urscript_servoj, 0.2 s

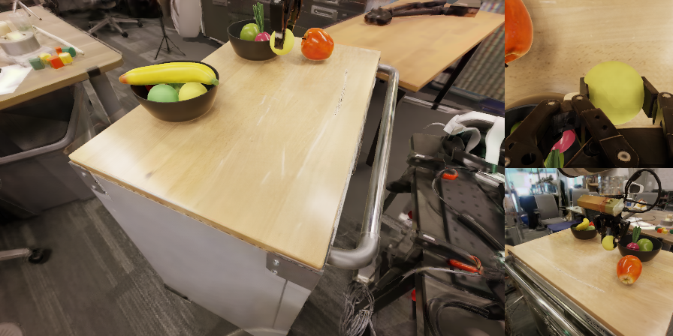R joints -7 15 -9 -112 5 128 -15, 591 -156 75, 2 1 -100, 6 100 1, 49. Camera 407 443 300, 27 -62 -73, -91 -40 0
servoj([-0.1190, 0.2688, -0.1573, -1.9499, 0.0841, 2.2424, -0.2698])
rq_move(113)

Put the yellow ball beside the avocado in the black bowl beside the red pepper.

servoj([-0.1175, 0.2478, -0.1629, -1.9411, 0.0586, 2.1927, -0.2744])
rq_move(229)
